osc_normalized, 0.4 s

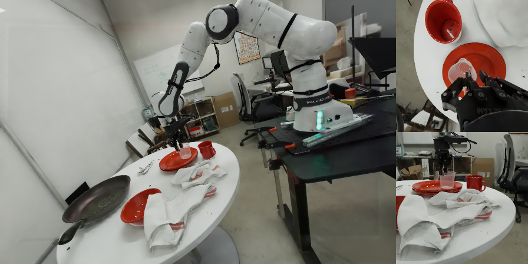R 667 -123 96, -3 -4 -100, 50 87 -5, 31. Camera 354 685 428, 20 -93 -30, -95 -11 -30

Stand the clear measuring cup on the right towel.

[0.001, 0.000, -0.015, 0.000, 0.000, 0.000, 0.30]
